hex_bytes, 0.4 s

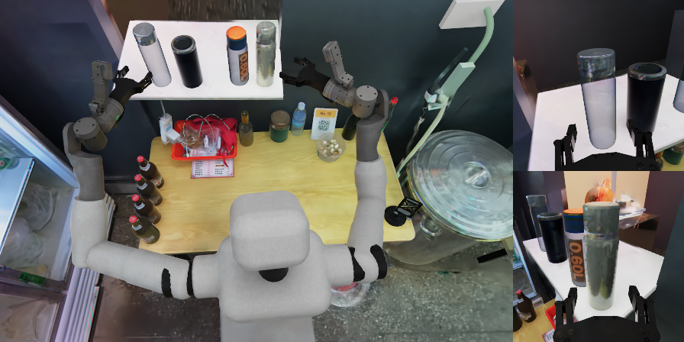R 101 733 736, -78 9 62, 62 -1 78, 72. L -366 721 706, 29 8 95, 96 0 -29, 72. Camera 1348, 0 89 45, 100 0 0

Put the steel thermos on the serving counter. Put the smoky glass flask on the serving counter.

done
